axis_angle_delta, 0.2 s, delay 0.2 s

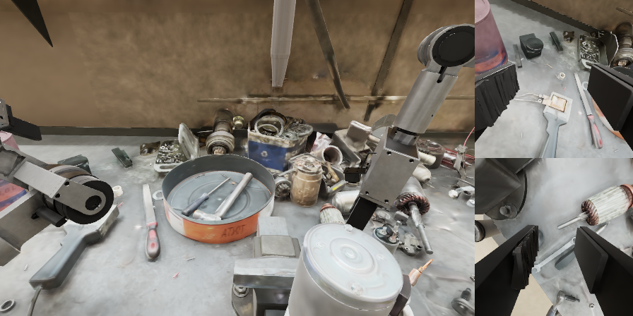R 524 -232 133, 0 16 -99, 82 -56 -9, 38. L 596 419 264, 78 1 -62, 20 -95 24, 72. Base. Camera 207 4 441, 87 -2 -49, -1 -100 1

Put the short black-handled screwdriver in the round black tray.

right position: -3.1 -5.8 -1.3; rotation: 0.21 0.12 -0.97 25.4; gripper: 3.6
left position: 0.0 0.0 0.0; rotation: 0.27 -0.19 -0.94 0.1
base: 0.0 0.0 0.0
